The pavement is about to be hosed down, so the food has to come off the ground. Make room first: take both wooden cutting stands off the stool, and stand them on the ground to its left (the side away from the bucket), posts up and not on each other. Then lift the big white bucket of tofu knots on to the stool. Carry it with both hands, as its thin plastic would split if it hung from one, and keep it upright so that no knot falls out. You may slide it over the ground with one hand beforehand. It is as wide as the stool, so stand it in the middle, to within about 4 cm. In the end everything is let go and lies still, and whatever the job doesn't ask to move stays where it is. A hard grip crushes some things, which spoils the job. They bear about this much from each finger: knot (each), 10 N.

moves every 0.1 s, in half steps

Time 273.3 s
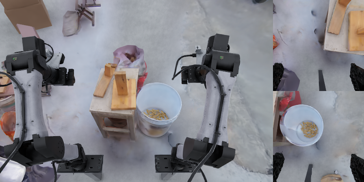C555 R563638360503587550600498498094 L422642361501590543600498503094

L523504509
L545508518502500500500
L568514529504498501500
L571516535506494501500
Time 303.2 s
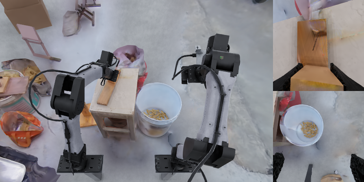C555 R563638360503587550600498498094 L465698415509585552596506473040

L476380487
L478384489
L485392496508502497490
L498412498512504496490
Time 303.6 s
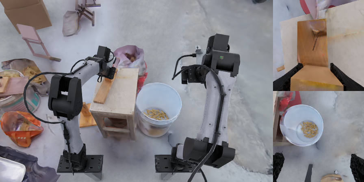C555 R563638360503587550600498498094 L461692414507587549597506475040

L504430499510506497490
L506432503512504498490
L505430507514504498490
L505432509514504498490
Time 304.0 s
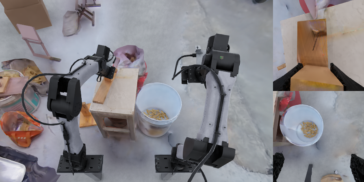C555 R563638360503587550600498498094 L461689413508587549596506474040

L505446509512504498490
L505472505506502499490
hold
L502516498
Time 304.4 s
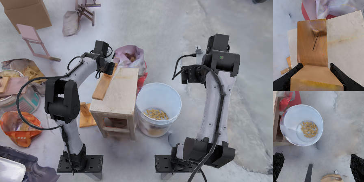C555 R563638360503587550600498498094 L461682414509584553596507473040

L502516498
L502514500
L502512502
L500512502
L500512502
L500512502
L500512502
L500512502
L500512502
L500510502
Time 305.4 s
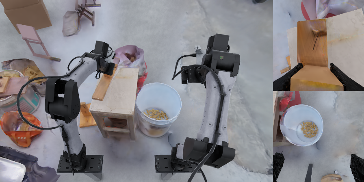C555 R563638360503587550600498498094 L461682414509585553596506473040

L500506502
hold
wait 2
L471496496502494500490
L442496491502488500490
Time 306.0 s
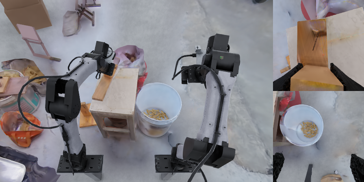C555 R563638360503587550600498498094 L461683414509585552596506473040

L418494487502482500490
L401492481502480500490
L402476479506480499490
L433462483510488499490
